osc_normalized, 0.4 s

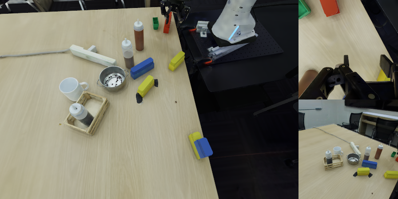R 291 -41 131, -2 1 -100, -78 63 2, 56. Camera 548 592 621, -10 -44 -89, -98 21 1

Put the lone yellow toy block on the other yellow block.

[0.034, 0.300, -0.019, -0.007, 0.005, -0.122, -0.29]
